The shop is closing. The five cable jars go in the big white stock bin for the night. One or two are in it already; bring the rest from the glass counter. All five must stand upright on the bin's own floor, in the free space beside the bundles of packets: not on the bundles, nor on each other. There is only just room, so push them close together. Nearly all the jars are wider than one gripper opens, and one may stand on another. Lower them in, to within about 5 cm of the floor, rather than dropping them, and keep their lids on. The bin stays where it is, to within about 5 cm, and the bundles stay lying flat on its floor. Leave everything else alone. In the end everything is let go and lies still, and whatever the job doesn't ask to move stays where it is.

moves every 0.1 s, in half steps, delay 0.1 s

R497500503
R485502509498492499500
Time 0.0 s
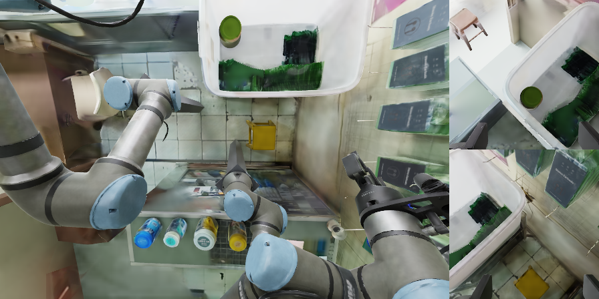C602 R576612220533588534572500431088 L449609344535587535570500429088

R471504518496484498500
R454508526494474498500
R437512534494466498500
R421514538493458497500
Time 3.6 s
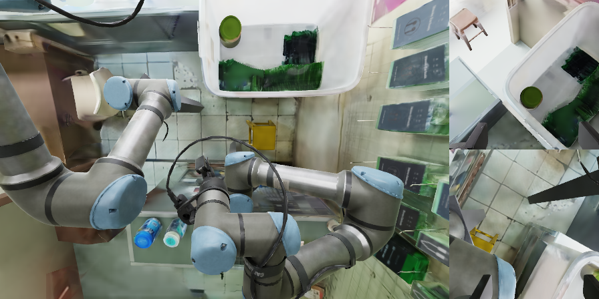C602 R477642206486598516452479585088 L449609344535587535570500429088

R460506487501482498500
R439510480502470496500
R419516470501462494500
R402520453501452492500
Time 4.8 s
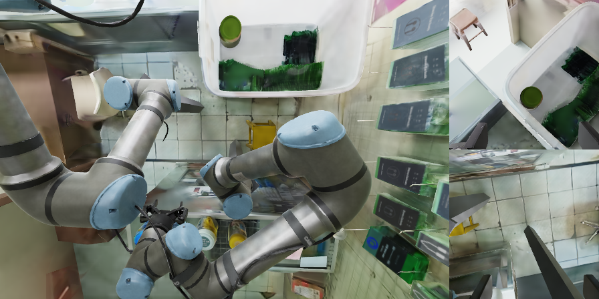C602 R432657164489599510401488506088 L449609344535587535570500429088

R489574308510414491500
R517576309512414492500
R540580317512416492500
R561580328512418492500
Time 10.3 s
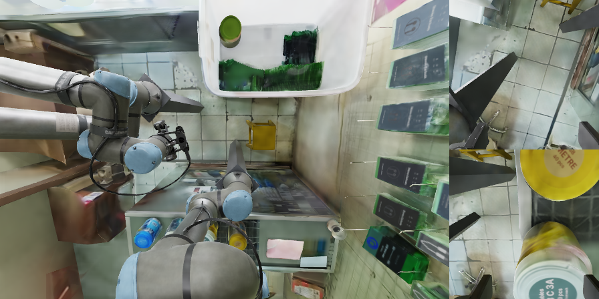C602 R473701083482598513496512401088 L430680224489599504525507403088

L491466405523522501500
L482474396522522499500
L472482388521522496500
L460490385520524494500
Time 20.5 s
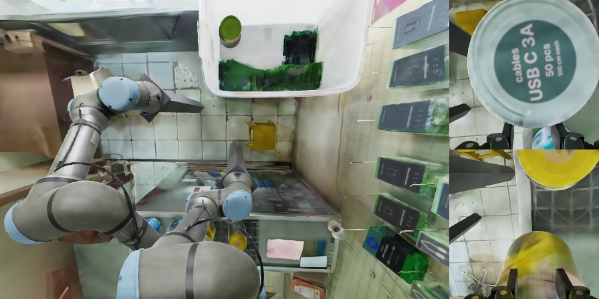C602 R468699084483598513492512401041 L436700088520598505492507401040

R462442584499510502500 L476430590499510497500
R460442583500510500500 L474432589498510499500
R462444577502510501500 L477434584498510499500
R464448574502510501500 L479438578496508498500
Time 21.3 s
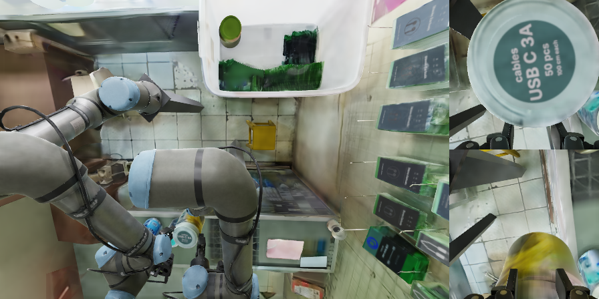C602 R457679111485598515481512403041 L425680119521598503480507402040

R469456561499508502500 L483450565498508499500
R474460556499506502500 L485452559498506499500
R474462554501506503500 L487456555499506497500
R476468546502506501500 L489462545
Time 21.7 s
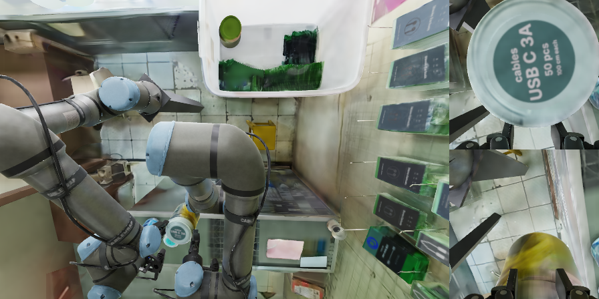C602 R452671122485598515476512404041 L421672130521598502475507403040

R478472541502506501500 L491466542497504497500
R484480528 L495474526
R489486521 L498478519496504498500
R493492510 L502488505
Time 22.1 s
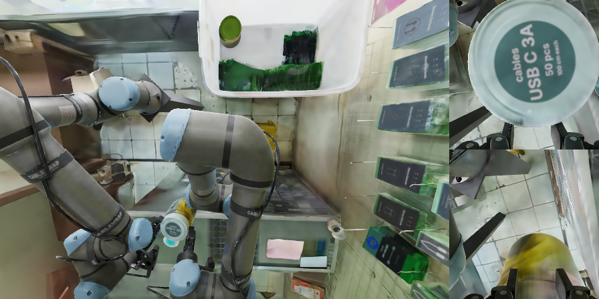C602 R450667128486598516473512404041 L419667137521598501473507404040

R494498508 L504492502
R495500502 L505494498
R495500502 L505494498
R495500502 L505494498
R497500503 L507494499
R497500503 L507494499
R497500503 L505494498
R496500505 L505494498
R496500505 L505494498
R494496508 L503490503
R492492514501502503500 L500486511
R484480528501504503500 L494474528499502497500
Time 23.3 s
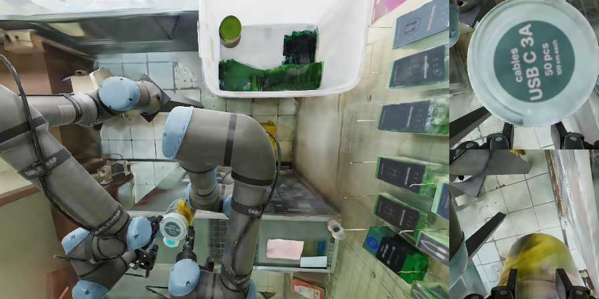C602 R449666129486598516473512404041 L418666139521598501472507404040

R479472539499506502500 L491466542499504497500
R474464550500506500500 L486460553499506497500
R475462552502506501500 L484458556498506499500
R474460554502506501500 L484458556498506499500
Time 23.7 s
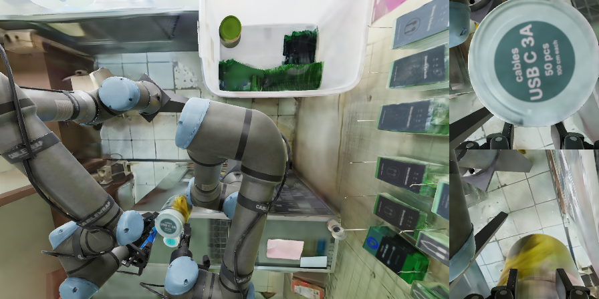C602 R446661136487598517470512405041 L416661147521598500469507405040

R474460554501508503500 L484456556498506499500
R474462554499508502500 L486458557498506499500
R477462553501506503500 L489458556498506499500
R481464553502506501500 L491460555498506499500
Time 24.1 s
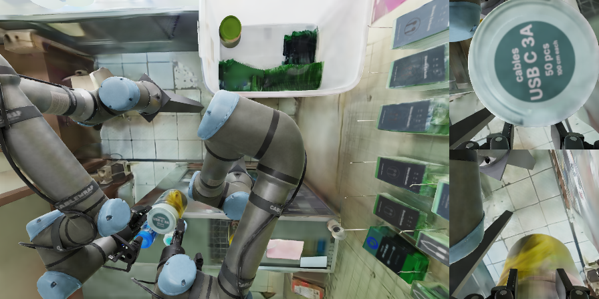C602 R442654145487598517466512407041 L412654157521598499466507406040

R483462554501506503500 L494460554499506497500
R487472545 L497470547
R490480537501504503500 L499478537499504497500
R494488530 L503486529
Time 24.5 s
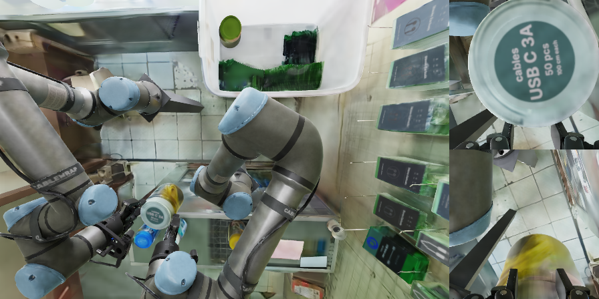C602 R440649154488598518463512408041 L410649167521598499462507408040

R495490531500504500500 L503488529498504499500
R496494529 L505492528
R497496527500504500500 L506494527498504499500
R498496521 L505494519
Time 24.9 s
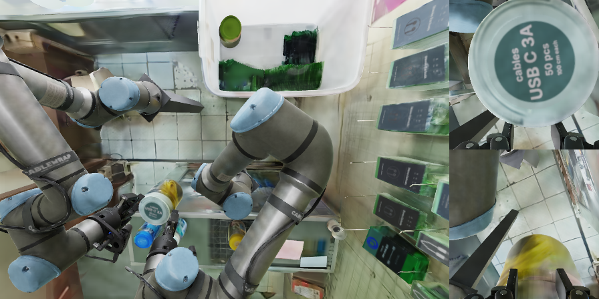C602 R440647159488598518461512409041 L410647172521598498460507408040

R498494521 L504492517
R497492518 L504490515498502499500
R497490518501502503500 L506490516
R498488519 L506486516
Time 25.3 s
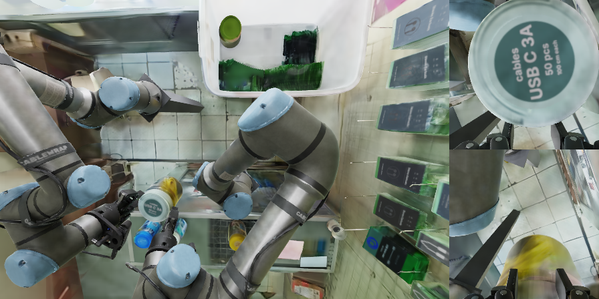C602 R440646162489598518460512409041 L410646176521598498459507409040

R499484523 L507484518
R500484524 L506482520
R500484524 L506482520
R499486522 L507484518499502497500
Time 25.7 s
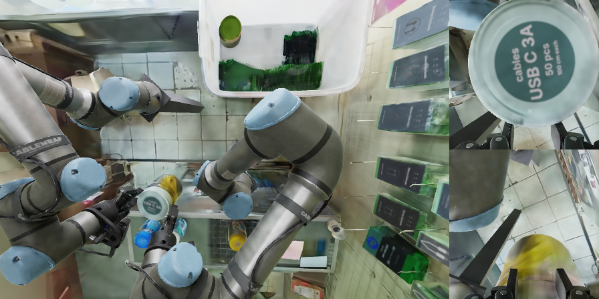C602 R440644165488598518459512409041 L411644179521598497459506409040

R500486520502502501500 L508486517
R499488517 L508488512
R500490515 L506488511
R498494510 L505492504
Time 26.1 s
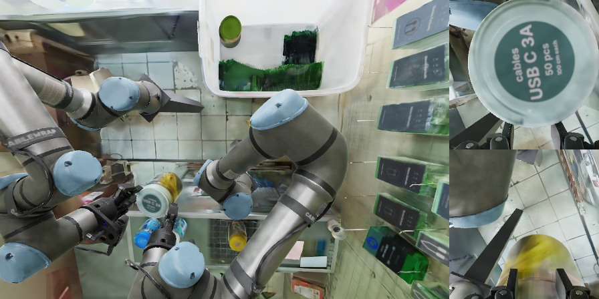C602 R441642168489598518459512410041 L412642182521598498458507410040

R498496506 L504494502
R497498503 L503496497
R497498503 L503496497
R497498503 L503496497
R497498503 L503496497
R497498503 L503496497
R497498503 L503496497
R500498511 L507496505
R502498516 L509496515
R506498527 L514496523
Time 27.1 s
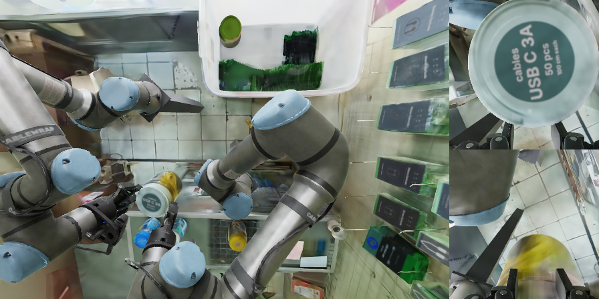C602 R441642169489598518459512410041 L412642184521598497458507410040

R507500529 L514496528
R508500532501502503500 L516498529500502500500
R508500532 L516498529
R511498531 L517498527
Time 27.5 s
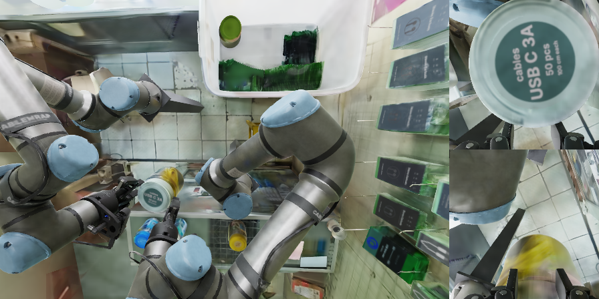C602 R443642174489598518458512410041 L414642189521598498457507410040

R513498532 L517496527
R513498530500502500500 L519496526
R513500530 L519498528
R513500530 L519498526498502499500
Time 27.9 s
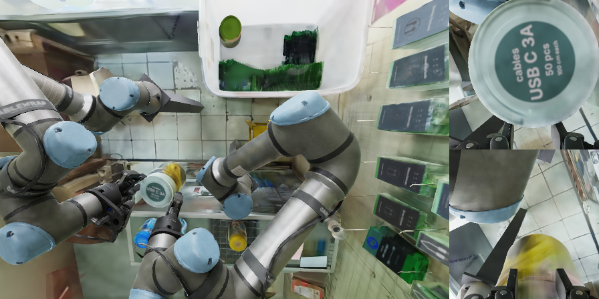C602 R446642179489598518457512410041 L417642194521598498457507410040

R514500528 L519496526
R516500529 L522496525
R516500529 L522496525
R516498529502502501500 L522498525
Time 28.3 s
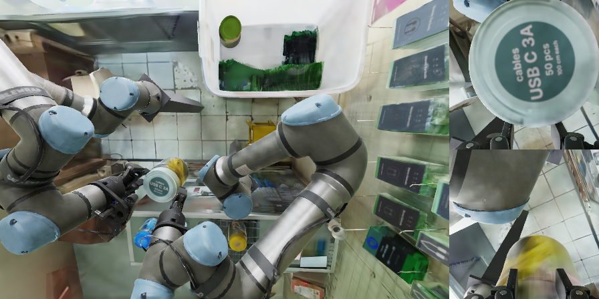C602 R449642184489598518457512411041 L420642199521598497456507410040

R516498529 L522498525
R516498529 L522498525498502499500
R514498528 L522498525
R514500528 L522498525
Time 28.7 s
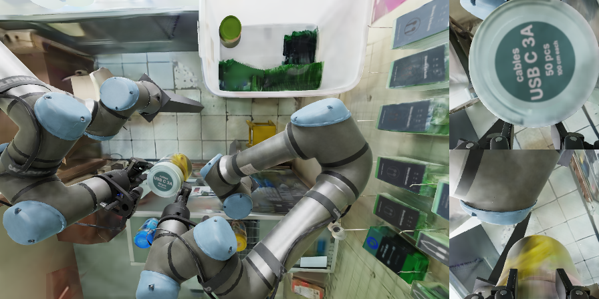C602 R453642188490598518456512411041 L424642204520598497456506411040

R516500529501502503500 L522496525
R516498529 L522496525
R516498529 L522496525499502497500
R514498528 L520498524
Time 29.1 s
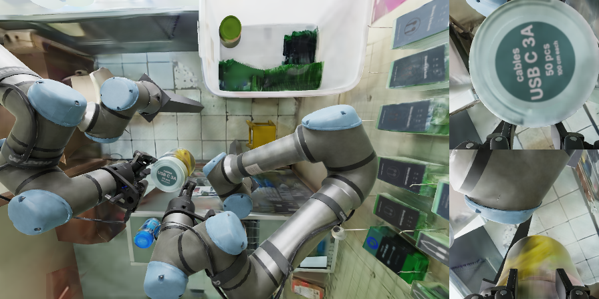C602 R456642193489598518455512411041 L427642209520598497455506411040

R514498528 L520498524
R515498526502502501500 L520498524
R517498527 L522498525
R515498526 L522498525
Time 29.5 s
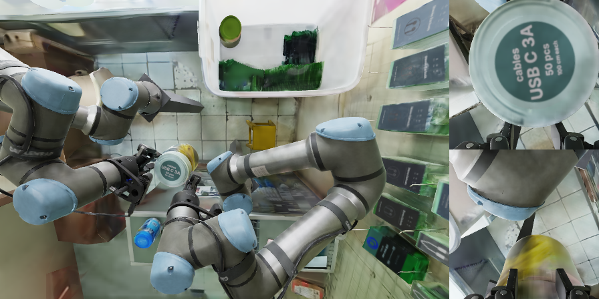C602 R460642197490598519455512412041 L431642213521598497455507411040

R516498529 L520498524498502499500
R515498526 L521496522
R514498523 L519496521
R506500516 L512496512
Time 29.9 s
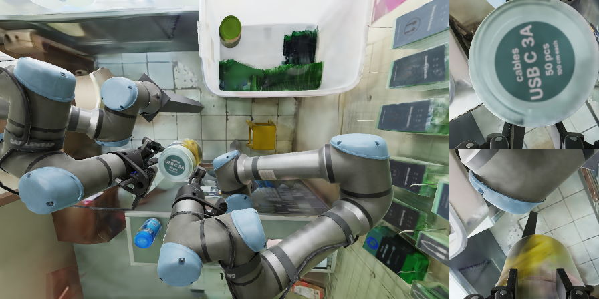C602 R463642202489598519454512412041 L434642218521598496454506412040

R505496513502502501500 L510494511
R505494513 L511492509
R507490514 L512490512
R506488516 L512486512499502497500
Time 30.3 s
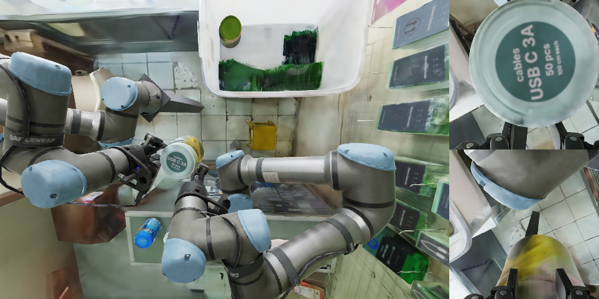C602 R465641205490598519454513412041 L436641221520598496454506412040

R506484516 L514484513
R509484519 L515482515
R509484519 L515482515
R507484518499502502500 L513482514
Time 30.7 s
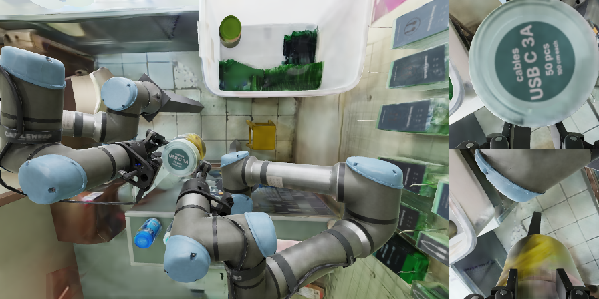C602 R467639207490598519454513412041 L438639224521598496453506412040

R508484517 L514482513
R505486513 L511484509
R503488512 L509486508
R499492506 L506492502
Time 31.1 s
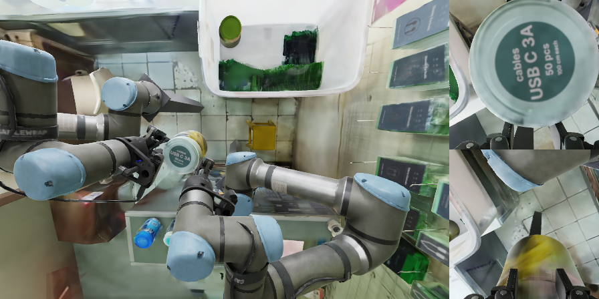C602 R469637210490598519453512413041 L441637226521598496453506412040

R498496504 L504494500
R497498501 L502496496
R497498503 L503496497
R497498503 L503496497
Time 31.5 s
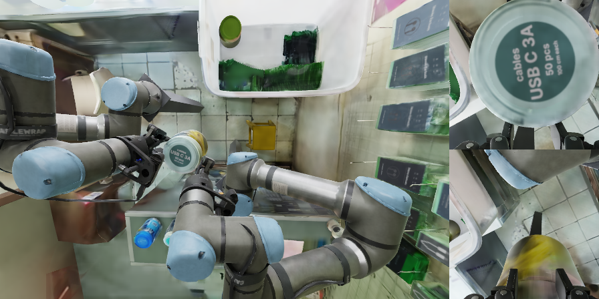C602 R469636210490598519453512413041 L441636227521598496453506412040

R497498501 L503496497
R497498501 L503496497
L503496497
R497498503 L503496497
